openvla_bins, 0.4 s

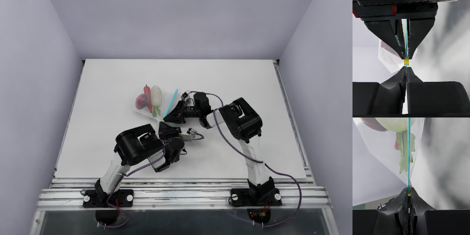R -48 3 1060, -96 0 29, 24 56 79, 6. L -65 31 1044, -8 -78 62, 22 59 78, 2. Camera 967, 0 -50 -86

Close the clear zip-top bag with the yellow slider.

127 130 127 128 128 128 0 128 128 128 128 128 129 0
